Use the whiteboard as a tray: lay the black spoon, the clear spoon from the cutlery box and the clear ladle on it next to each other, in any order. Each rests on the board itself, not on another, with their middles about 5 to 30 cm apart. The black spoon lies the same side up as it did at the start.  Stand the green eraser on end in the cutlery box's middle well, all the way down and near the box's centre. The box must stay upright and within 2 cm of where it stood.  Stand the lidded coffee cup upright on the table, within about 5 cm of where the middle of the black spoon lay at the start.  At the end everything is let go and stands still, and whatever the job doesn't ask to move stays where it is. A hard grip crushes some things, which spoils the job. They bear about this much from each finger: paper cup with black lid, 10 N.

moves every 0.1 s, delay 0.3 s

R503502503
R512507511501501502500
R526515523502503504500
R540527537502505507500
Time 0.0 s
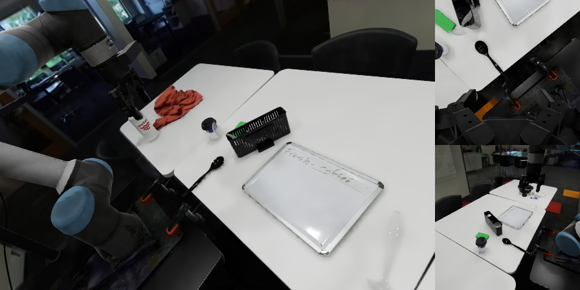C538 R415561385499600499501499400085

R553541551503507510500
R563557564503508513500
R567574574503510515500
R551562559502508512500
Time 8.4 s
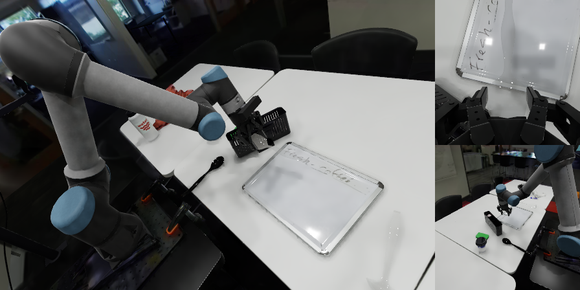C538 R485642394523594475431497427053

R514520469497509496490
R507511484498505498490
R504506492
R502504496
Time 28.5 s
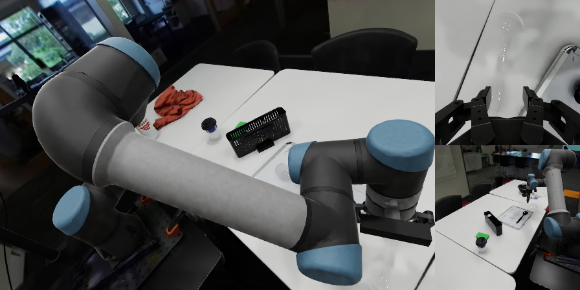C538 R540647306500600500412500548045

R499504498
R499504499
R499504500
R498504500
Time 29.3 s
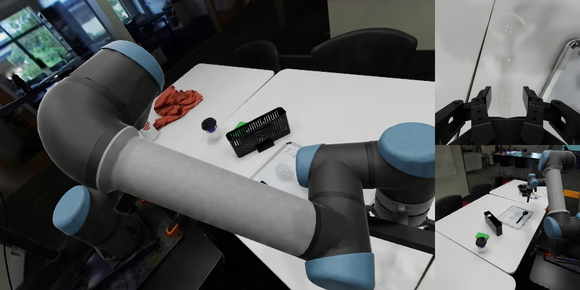C538 R541647305500600500415500553045

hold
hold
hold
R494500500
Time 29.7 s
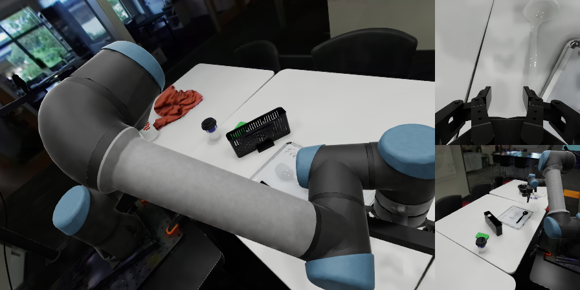C538 R541647305500600501415500553045

R488500499499501500500
R484499498
R484497498
R484496497499502500500
R484496497
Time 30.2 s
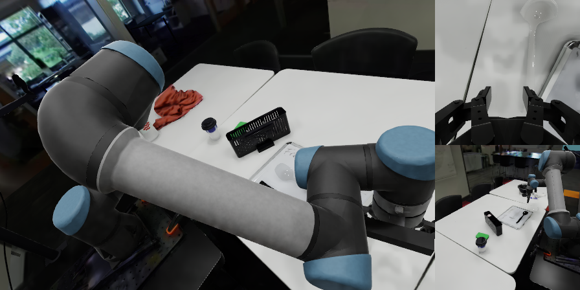C538 R539648305500600501415499553045

R485496497
R486495496
R487495496500502499500
R488495496
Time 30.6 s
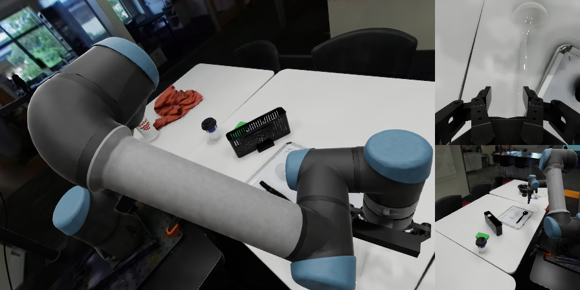C538 R534649305499600500416499554045

R489495497
R491495497
R492495498
R494495498
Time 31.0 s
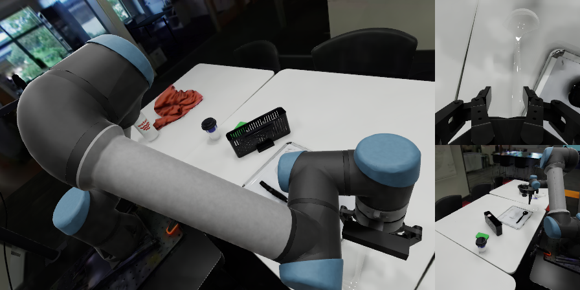C538 R531648304499600500416499555045

R495495498
R496495498
R496496498500501499500
R496496498
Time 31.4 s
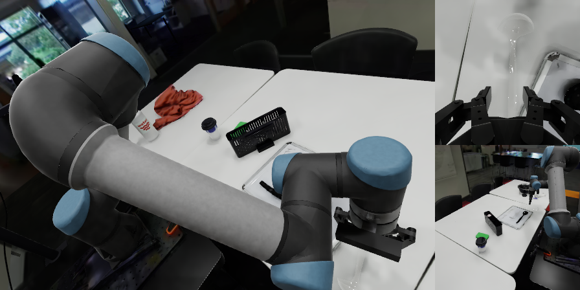C538 R529648304499600500417499555045

R496496498
R497495498
R497495498
R498495498
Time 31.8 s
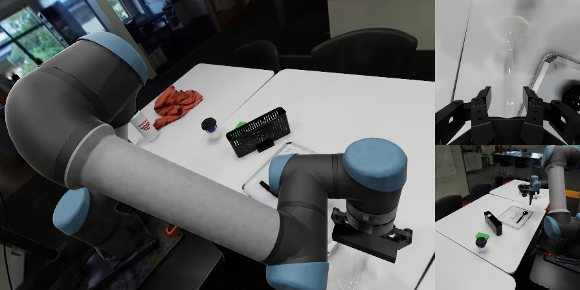C538 R527649304499600501417499556045

R498495498
R498495498
R497495498
R497495498499501499500
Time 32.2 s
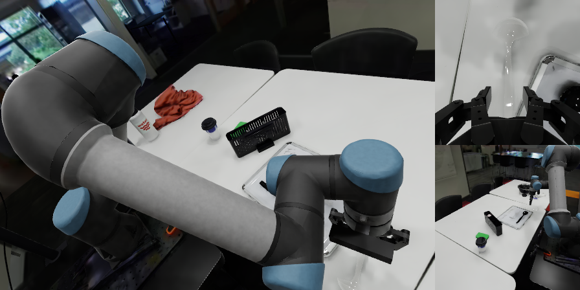C538 R526648304499600501417499556045

R497496498
R498496498
R498496498
R499495498
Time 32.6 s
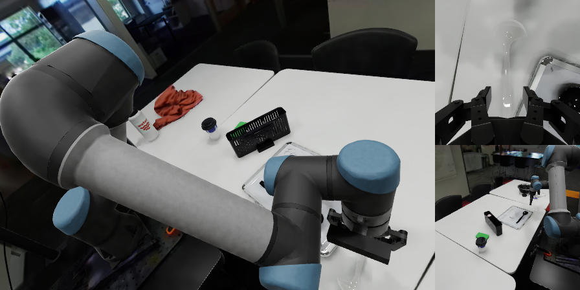C538 R525648304499600501417499556045

R500495498
R500495498
R501495498
R501496498
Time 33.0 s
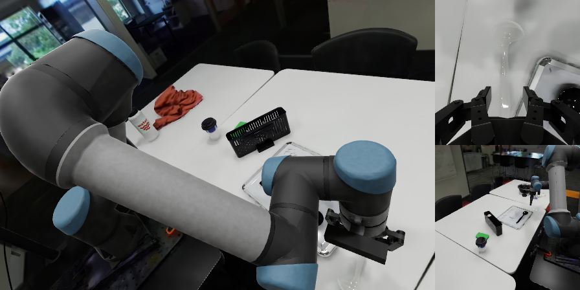C538 R524648304500600500418499557045

R501497498
R501498499
hold
hold
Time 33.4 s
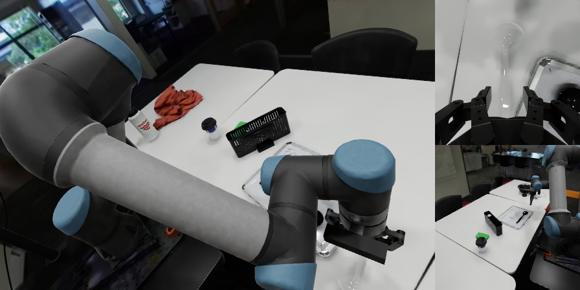C538 R525647304500600500418500557045

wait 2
R500507500
R500513500
R500519500
R499520500501501501500
R499523500
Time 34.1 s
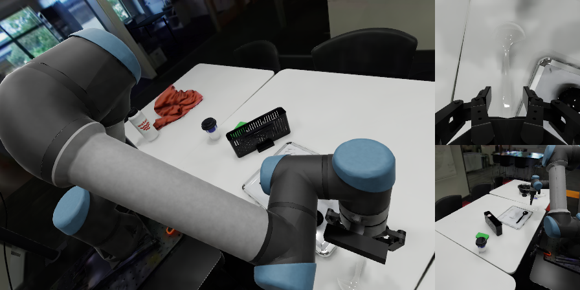C538 R525647303500600500418501557045

R498525500
R499526500
R499526500
R500527500
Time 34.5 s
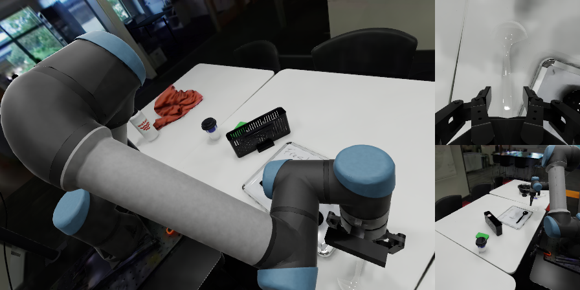C538 R525652303500600500418500557045

R500527500500501500500
R500528500
R500523500
R499520500
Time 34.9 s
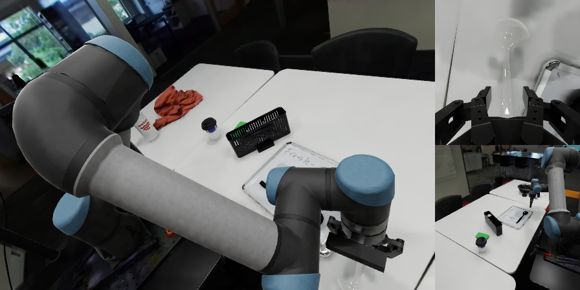C538 R525657303500600500418500558045

R499518500
R499514500
R499512500
R499509500500500501460
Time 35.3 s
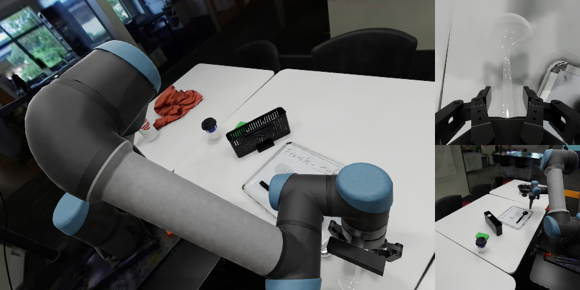C538 R525662303500600500419500558045

R499506500500500501460
R499505500500500501460
R499503500
R499503501500500500469
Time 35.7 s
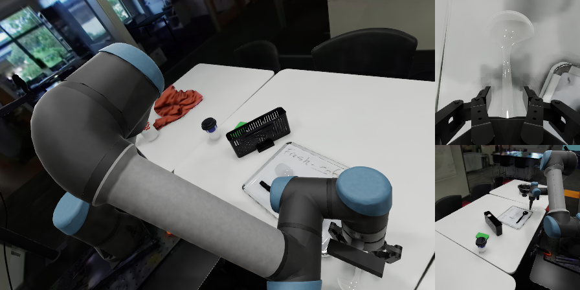C538 R525664303500600500419500558038

R499502501500500500484
R499491501500500500485
R499480501501500500485
R498467508501498500485
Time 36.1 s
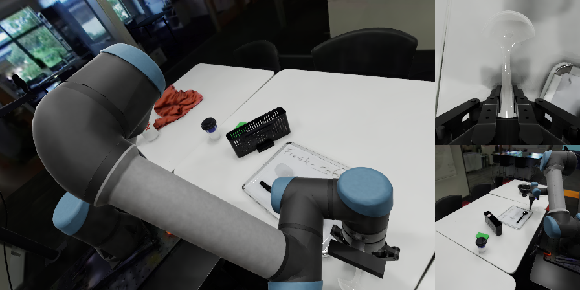C538 R525664303500600500419500558015

R499456515500495500490
R499457522500492500490
R499461528500490500490
R499472523500491500490
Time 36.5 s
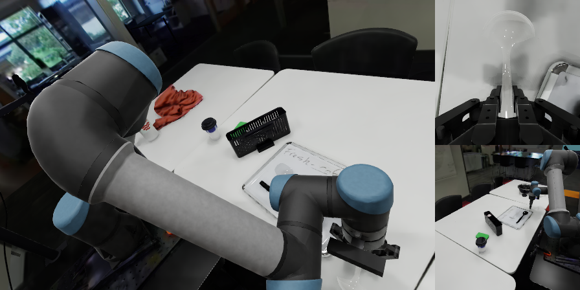C538 R525660303500600500418500558015

R499482517500494500490
R500489510500496500490
R500493506
R500495503
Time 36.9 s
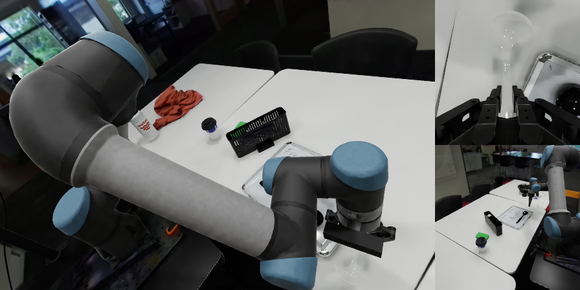C538 R524652309500600500415500552015

R500496502
R500496502
R500497501
hold
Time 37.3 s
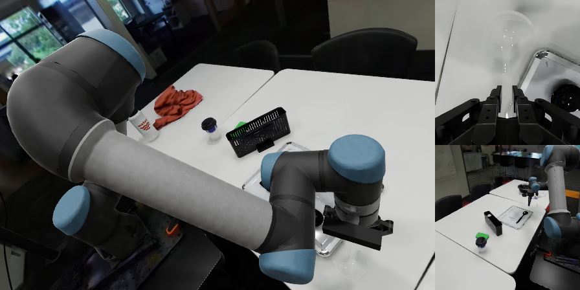C538 R524651310499600500414499550015

hold
hold
hold
hold
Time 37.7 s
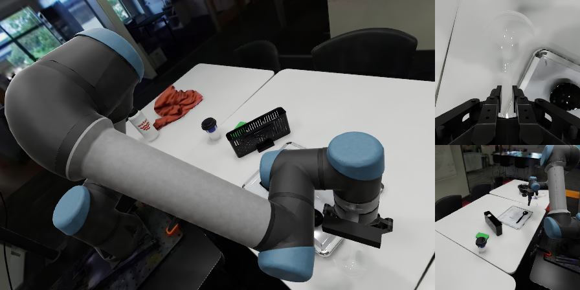C538 R524650310500600500413500550015

R501501504500498500490
R502502515500492500490
R504503533500482500490
R506504553500471500490
R507506573500460500490
R506507589500451500490
R504508602500445500490
